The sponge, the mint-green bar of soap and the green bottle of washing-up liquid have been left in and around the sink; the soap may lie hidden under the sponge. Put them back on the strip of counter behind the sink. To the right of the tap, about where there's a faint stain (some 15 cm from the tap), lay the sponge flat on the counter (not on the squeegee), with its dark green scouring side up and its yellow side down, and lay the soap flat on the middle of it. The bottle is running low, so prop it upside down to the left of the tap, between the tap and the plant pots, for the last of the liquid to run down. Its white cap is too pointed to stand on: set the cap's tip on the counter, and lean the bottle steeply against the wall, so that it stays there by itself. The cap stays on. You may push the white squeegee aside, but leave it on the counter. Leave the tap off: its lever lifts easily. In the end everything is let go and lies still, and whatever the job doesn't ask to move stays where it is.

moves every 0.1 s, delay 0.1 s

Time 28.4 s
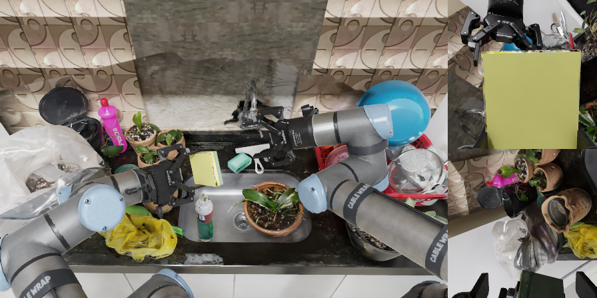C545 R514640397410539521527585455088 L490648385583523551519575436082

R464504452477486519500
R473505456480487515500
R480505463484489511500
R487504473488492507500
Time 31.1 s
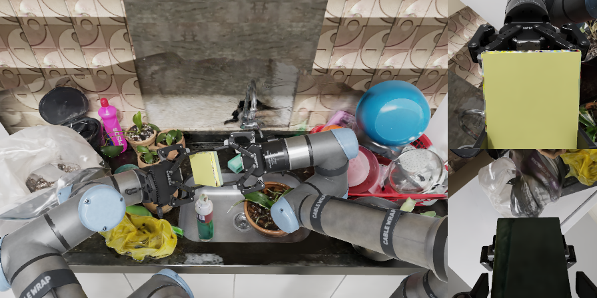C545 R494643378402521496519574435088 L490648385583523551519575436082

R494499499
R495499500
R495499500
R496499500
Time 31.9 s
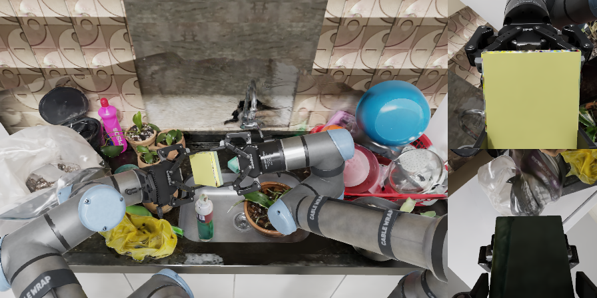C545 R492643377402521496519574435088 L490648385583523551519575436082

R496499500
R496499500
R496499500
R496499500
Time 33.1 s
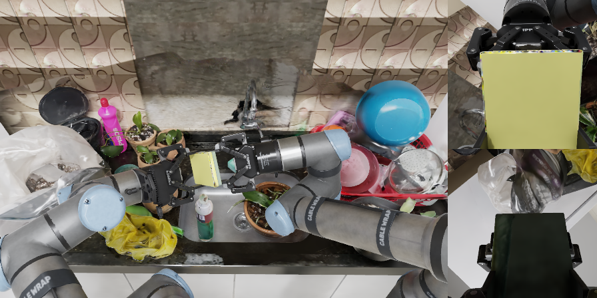C545 R490642377402521495519574436074 L490648385583523551519575436081

R500501501500500500460
R500501501500500500460
hold
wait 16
L501500499500500499514
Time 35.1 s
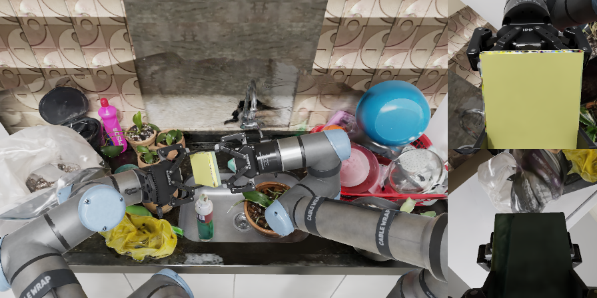C545 R490642377402521495519574436073 L490648385583523551519575436081

L501500499500500499506
L501500499500500499506
L501500500500500500506
L501500500500500500506
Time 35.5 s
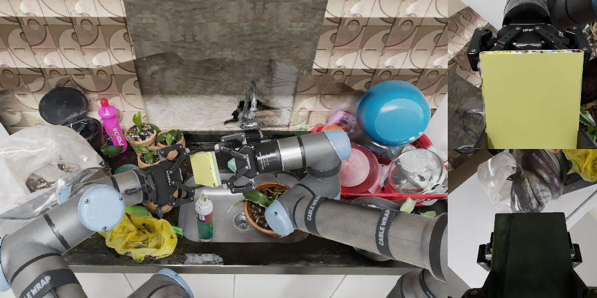C545 R490643377402521495519574436073 L490648385583523552519575436084

hold
hold
hold
hold
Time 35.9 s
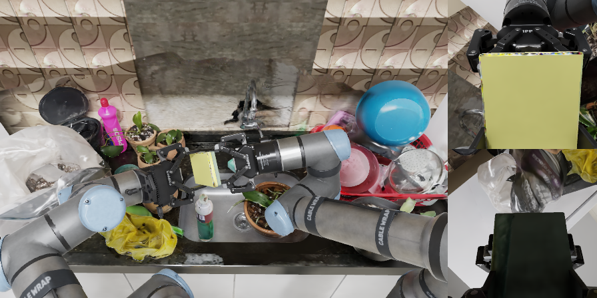C545 R490643377402521495519574436073 L490648385583523552519575436087

hold
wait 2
L497499498
L495498497
L493498496
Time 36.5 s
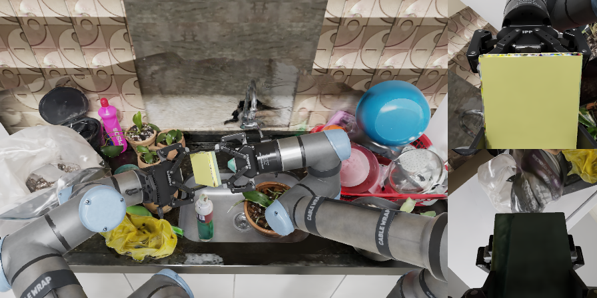C545 R490643377402521495519574436073 L490648384583523552519575436087

L491497496
L491497496
L492497496
L492498496
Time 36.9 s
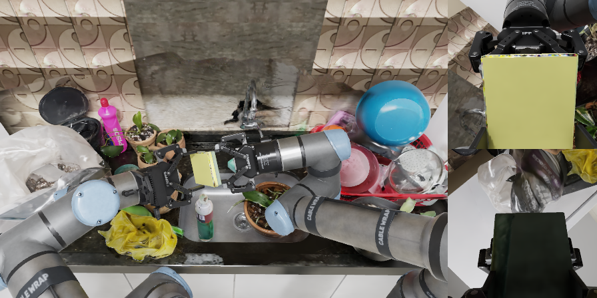C545 R490643377402521495519574436073 L489648383583523552519575436087

L493498497
L494498497
L494498498
L495498498
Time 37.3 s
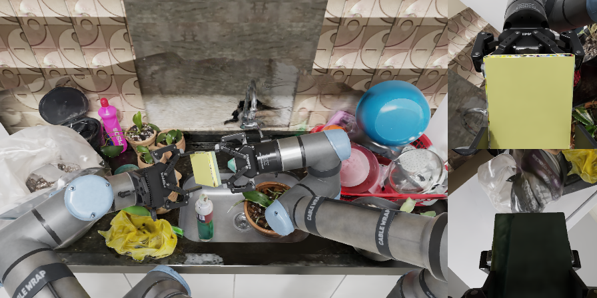C545 R490643377402521495519574436073 L487647382583523552519575436087

L495499498
L495499498
L495499498
L495499498
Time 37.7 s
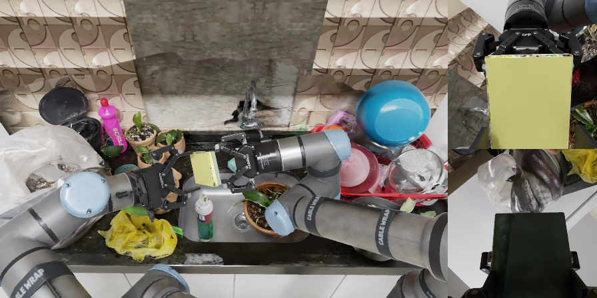C545 R490643377402521495519574436073 L486647382583523552519575436087

L496498498
L496498498
L496498499
L496498499
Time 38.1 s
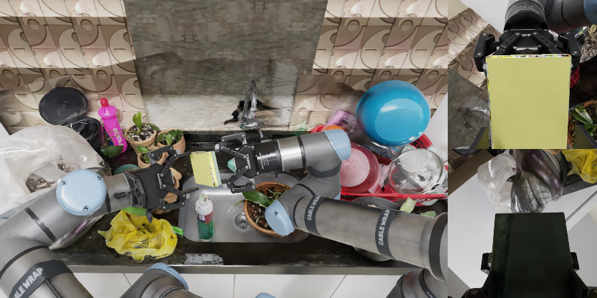C545 R490643377402521495519574436073 L485647381583523552519575436087

L495499499
L496499499
L496499499
L497499499
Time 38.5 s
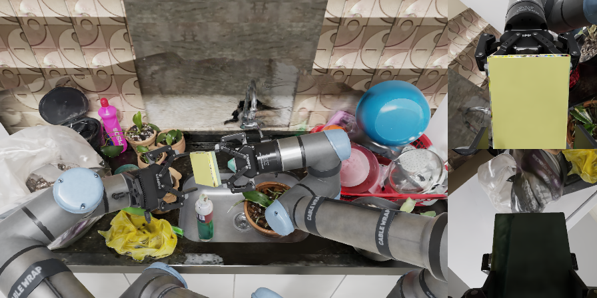C545 R490643377402521495519574436073 L484647381583523552519575436087

L498499500
hold
hold
L495499502
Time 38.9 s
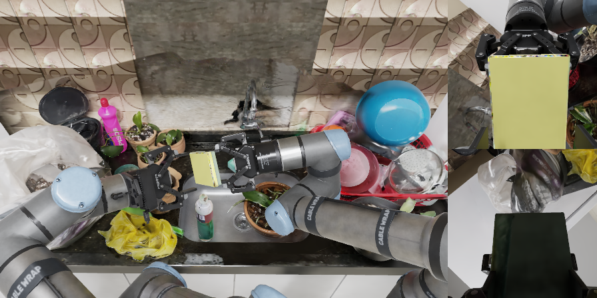C545 R490643377402521495519574436073 L484646381583523552519575436087

L483496506500498500500
L464491511500495501500
L442486515500492501500
L418479517500489501500
L397473514501487501500
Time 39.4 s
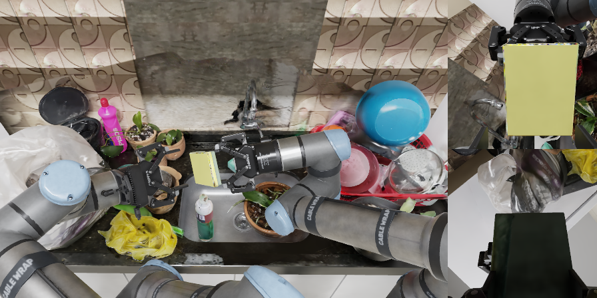C545 R490643377402521495519574436073 L476644383581523554521575437087

L380467507502485500500
L369461495504483499500
L397469492503487499500
L395466481505486499500
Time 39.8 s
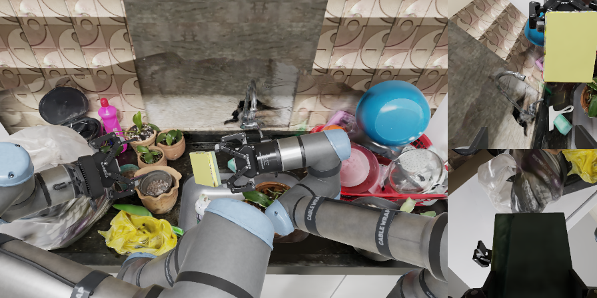C545 R490643377402521495519574436073 L449637385573523564528576441087

L395464470506486499500
L391460459508485499500
L394459450509485499500
L405461447510486499500
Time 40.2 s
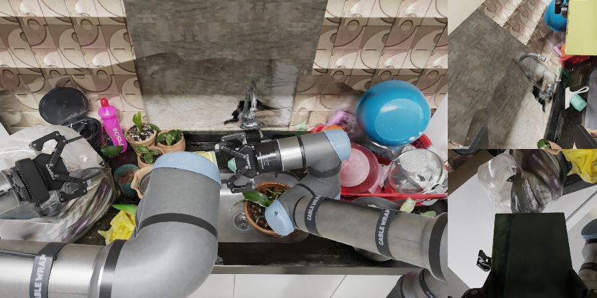C545 R490643377402521495519574436073 L424628378565519573535578448087

L422466449509488499500
L443474459507491499500
L464483472505494500500
L480490483503497500500
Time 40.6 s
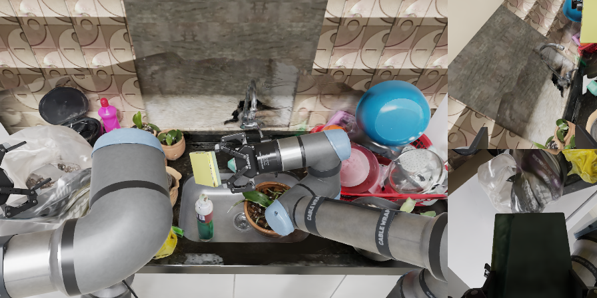C545 R490643377402521495519574436073 L404620366558513581541581458087

L490495491
L496498496
L498499499
hold
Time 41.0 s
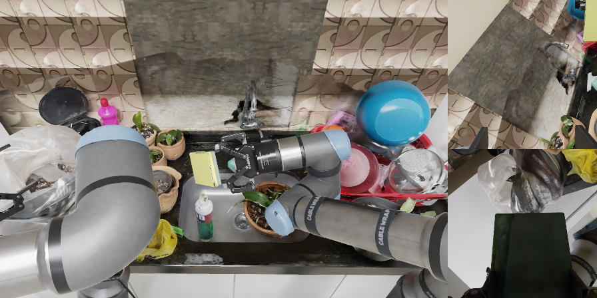C545 R490643377402521495519574436073 L400618363556511582542582461087

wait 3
R500502503501501499490
R500507512503503498490
R500516526506505495490
R501528543510509491490
R504540561514512487490
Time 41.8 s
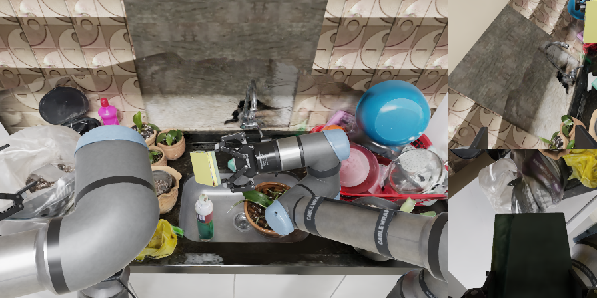C545 R490645379403523498519575437073 L400618363556511582542582461087

R509553576518514482490
R516566589521515476490
R525578598524515470490
R537588603525514465490
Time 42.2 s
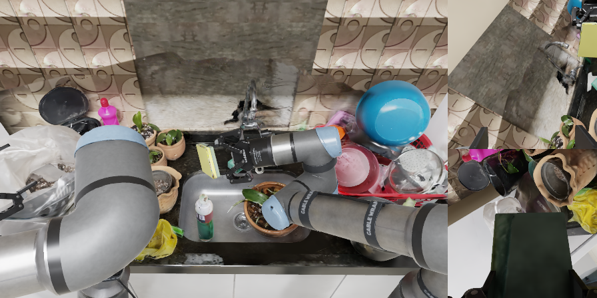C545 R491656396407535513523581445073 L400618363556511582542582461087

R532570580519510471490
R542576579519508467490
R553581578519505462490
R567591582520503455490
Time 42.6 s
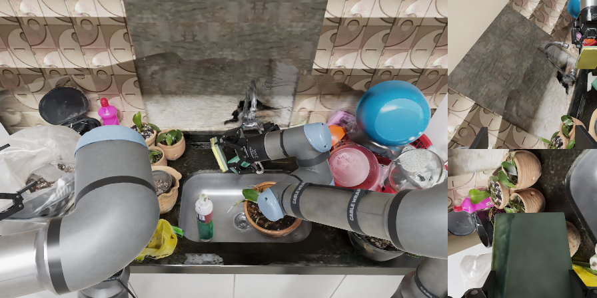C545 R499675418421554530540582458073 L400618363556511582542582461087

R557573564515502463490
R567576561514499460490
R576576556512496457490
R587580555510493452490
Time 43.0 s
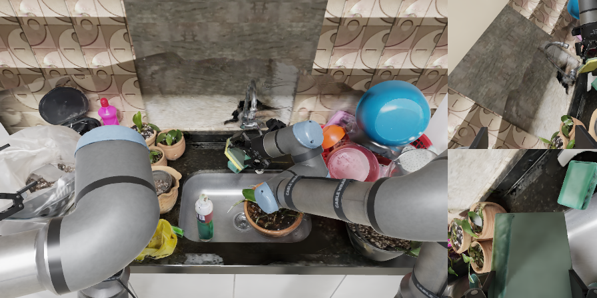C545 R513695436443571541564570468073 L400618363556511582542582461087

R571562542507494461490
R575560537505492460490
R577556531503491460490
R580554528501489459490
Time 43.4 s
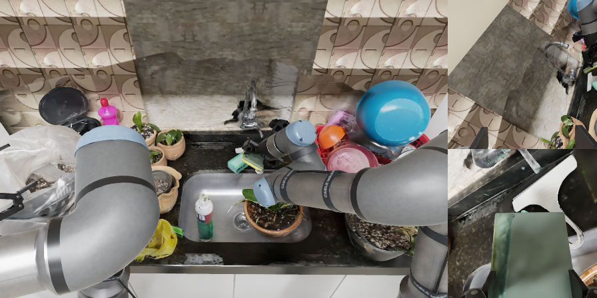C545 R531712447469584545586545477073 L400618363556511582542582461087

R580550524499489460490
R573543520497489464490
R561534515497490470490
R545524510497492478490
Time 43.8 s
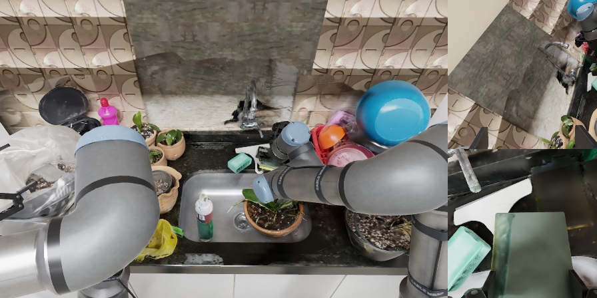C545 R549724454493590544598514485073 L400618363556511582542582461087

R529515506498495485490
R517508503499497492490
R509504502499499496490
R505502501
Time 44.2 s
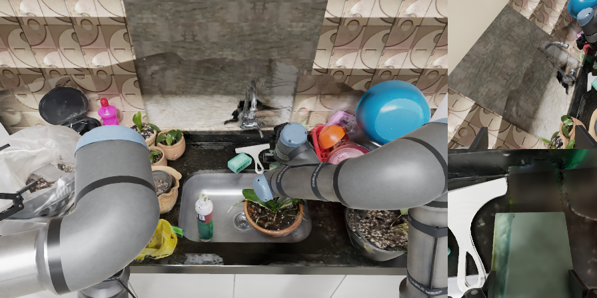C545 R558728456504590542600500491073 L400618363556511582542582461087

R503501501
R502500501
hold
hold
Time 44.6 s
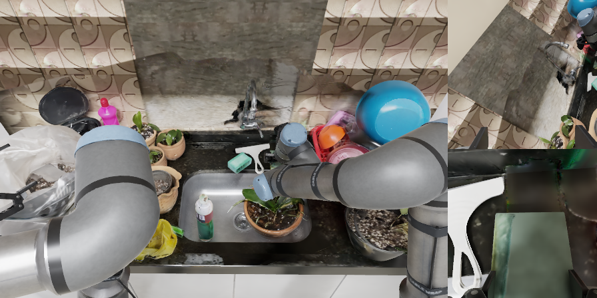C545 R559729456505591542600499491073 L400618363556511582542582461087

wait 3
R502501505501499500490
R504501511503499500490
R505502517504499500490
R506502518504499500490
R507502520504499500490
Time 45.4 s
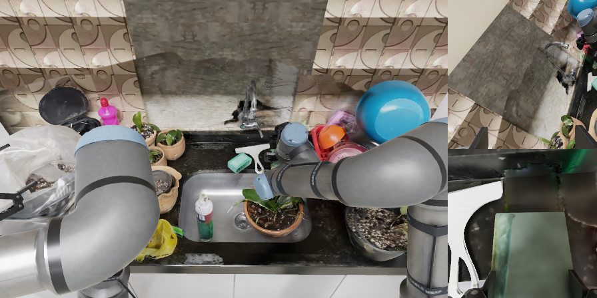C545 R560729458505590543600499491073 L400618363556511582542582461087

R507502521505499500490
R508502522505499500490
R508502523505499500490
R507502518504499500490
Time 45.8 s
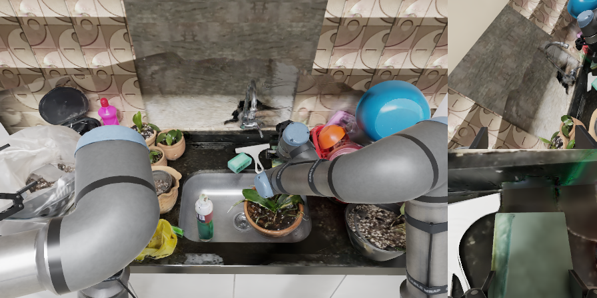C545 R561729463505588547600499492073 L400618363556511582542582461087

R506503518504499500490
R506504519504499500490
R506505520504499500490
R507506522504499501490
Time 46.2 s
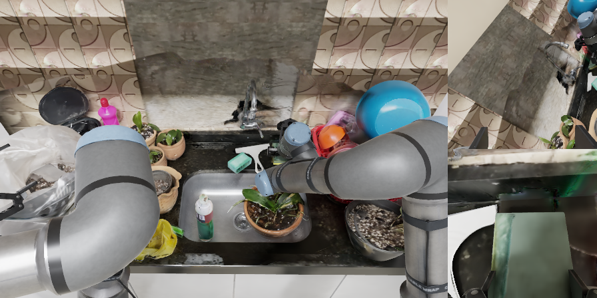C545 R563730468504587550600499493073 L400618363556511582542582461087

R505505517503499501490
R504507517
R503510516
R502513516
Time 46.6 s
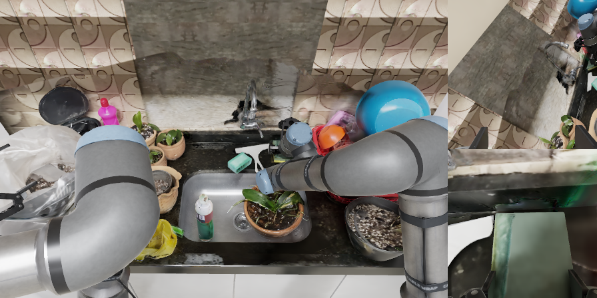C545 R564732472503585552600500494073 L400618363556511582542582461087

R501514513
R501515509
R500511505
R500507503
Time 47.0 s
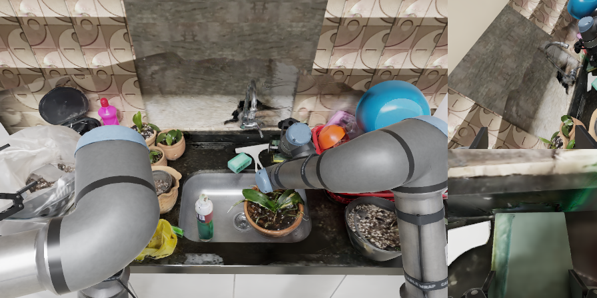C545 R564735476503585552600500494073 L400618363556511582542582461087

R500504501
hold
R500501500501500500515
R500500500501500500515
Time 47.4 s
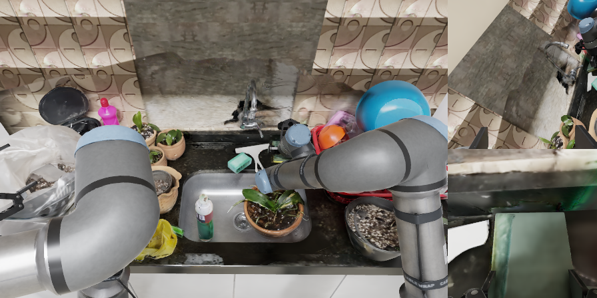C545 R564736476503585552600500494073 L400618363556511582542582461087

R500500500501500500515
R500500500500500500515
R500500500500500500515
hold
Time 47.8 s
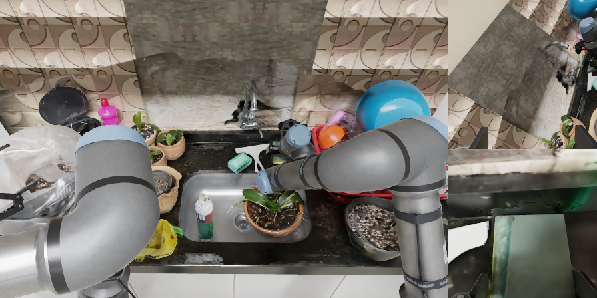C545 R565736476503585553600500494088 L400618363556511582542582461087

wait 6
R499494497
R499489495
R498484492
R498479490
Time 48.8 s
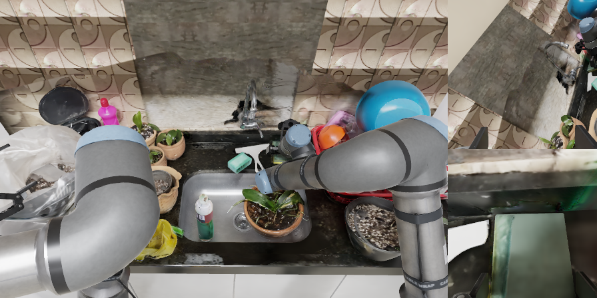C545 R564736476503585552600500494088 L400618363556511582542582461087

R498481491
R496484490
R494487489
R492490488501499500500
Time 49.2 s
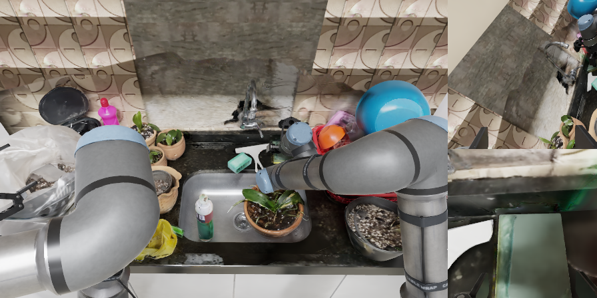C545 R564732473503585553600500494088 L400618363556511582542582461087

R491491488
R491492488
R491492489
R492493490
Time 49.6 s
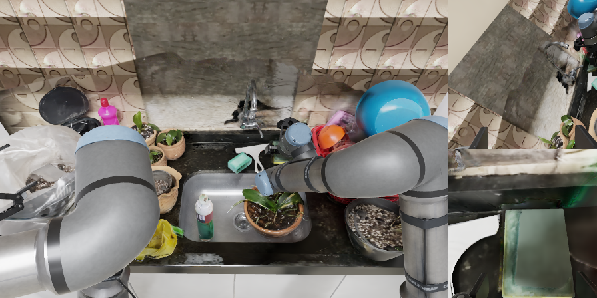C545 R562730471503585553600500495088 L400618363556511582542582461087

R492493491
R493494492
R494494493
R494495493501499500500
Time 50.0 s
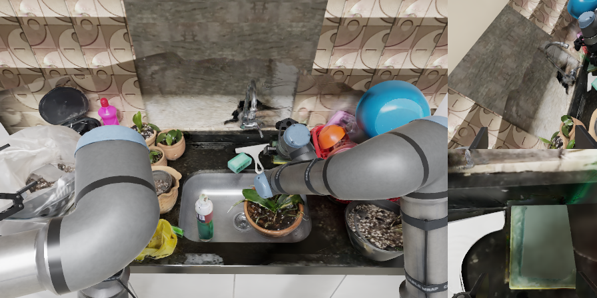C545 R560729468503585553600500495088 L400618363556511582542582461087

R495496494
R496496494
R496496495
R496496495
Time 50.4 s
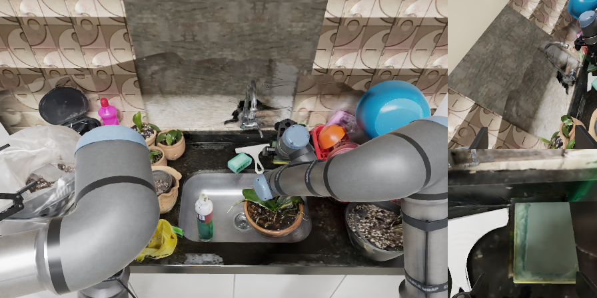C545 R559728467502585553600500495088 L400618363556511582542582461087

R496496496
R497496496
R497496497
R497496497
